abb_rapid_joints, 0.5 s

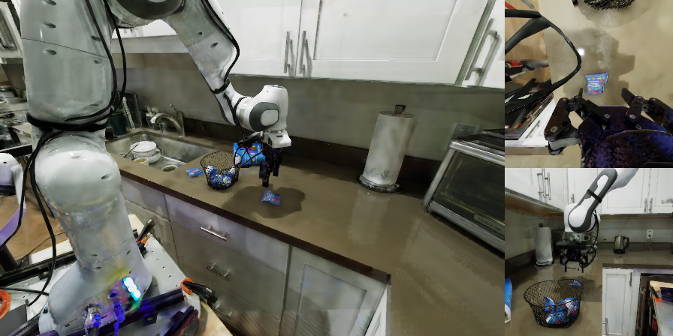R joints -1 14 -1 -130 1 144 71, 539 -23 78, 0 1 -100, 96 28 0, 88. Camera -26 -487 501, 63 63 -45, 71 -71 1
MoveAbsJ [-1.4,13.7,-1.1,-129.5,1.0,143.7,71.3], vmax, fine, tool0;
g_MoveTo 88.4;

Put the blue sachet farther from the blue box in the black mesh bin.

MoveAbsJ [-1.2,14.1,-1.4,-128.8,0.1,143.3,71.6], vmax, fine, tool0;
